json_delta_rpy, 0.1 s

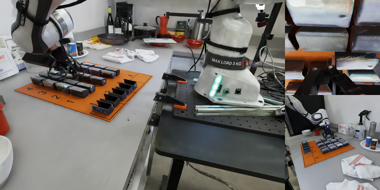R 617 30 31, -3 -37 -93, 100 -8 0, 64. Camera 94 594 350, 25 -83 -50, -95 -32 5

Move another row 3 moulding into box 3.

{"arm": {"position": {"x": -0.3, "y": 1.5, "z": 12.2}, "rotation": {"roll": 1.0, "pitch": 0.0, "yaw": 0.0}, "grip": 0.59}}
